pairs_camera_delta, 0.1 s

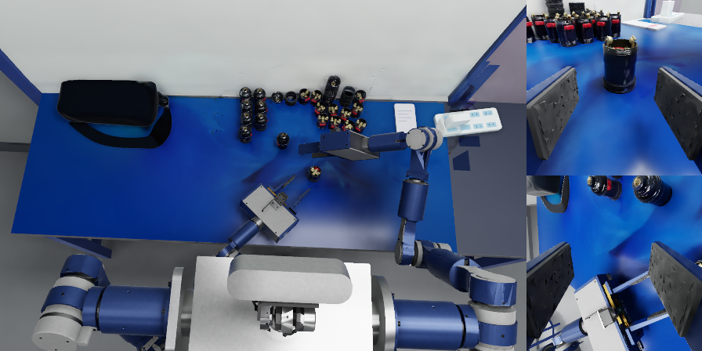R 127 -67 1207, -74 5 67, 67 14 73, 53. L 106 31 1311, 69 -58 43, 70 68 -22, 55. Camera 1297, 1 -30 -95

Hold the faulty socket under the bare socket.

R: position x=+0 y=+0 z=+0 grip=+1 | L: position x=+4 y=+0 z=+0 rotation rx=+0.2 ry=+0.2 rz=+0.2 grip=-1
